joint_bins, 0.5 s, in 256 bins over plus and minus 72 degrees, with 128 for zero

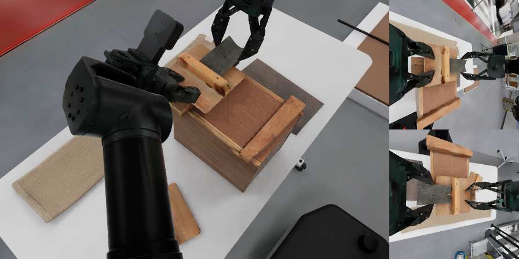R joints -79 -31 68 -91 -8 54 76, 544 -63 246, 5 38 -92, 100 0 6, 64. L joints -72 43 -65 -84 30 28 -65, 549 74 244, 4 -71 -70, -100 0 -6, 39. Camera 234 389 780, 36 -38 -85, -73 -68 0

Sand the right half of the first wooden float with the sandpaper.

129 125 129 115 131 139 129 142 128 128 128 128 128 128 128 101
